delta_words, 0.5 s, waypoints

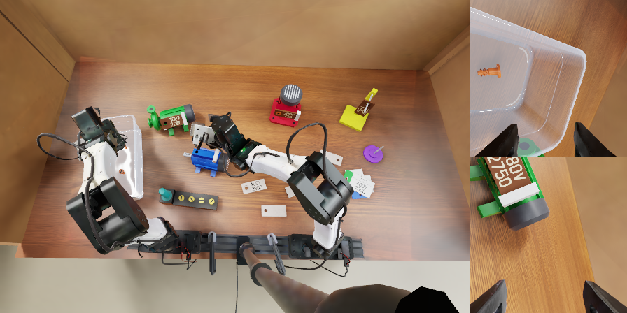R -94 783 427, -50 48 72, 22 -74 64, 53. L -430 785 390, -33 77 55, -40 -64 66, 36. Camera 930, -1 93 36, 100 1 0

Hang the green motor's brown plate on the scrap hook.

R left 122 down 29 away 12 tipnear 2 ccw 19 tipright 14 open 1 L right 0 open 1
